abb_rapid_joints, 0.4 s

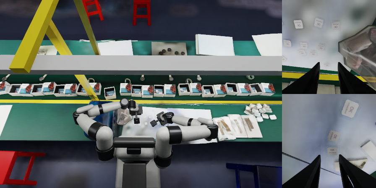R joints -54 71 -92 -124 -26 24 -50, 268 -204 37, -1 -1 -100, 88 48 -2, 33. L joints -51 42 -73 -120 -41 -15 -80, 312 12 104, -1 2 -100, -10 100 2, 33. Camera -111 -31 1290, 46 0 -89, 1 -100 0
T_ROB_R: MoveAbsJ [-54.0,70.9,-92.1,-124.0,-26.2,23.6,-50.4], vmax, fine, tool0;
T_ROB_R: g_MoveTo 32.7;
T_ROB_L: MoveAbsJ [-50.7,41.9,-73.0,-119.9,-41.4,-14.6,-80.2], vmax, fine, tool0;
T_ROB_L: g_MoveTo 32.7;

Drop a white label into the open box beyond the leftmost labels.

T_ROB_R: MoveAbsJ [-54.1,70.7,-91.8,-123.6,-26.0,23.2,-50.7], vmax, fine, tool0;
T_ROB_R: g_MoveTo 32.5;
T_ROB_L: MoveAbsJ [-50.3,40.6,-73.1,-118.7,-42.1,-15.0,-79.7], vmax, fine, tool0;
T_ROB_L: g_MoveTo 33.4;
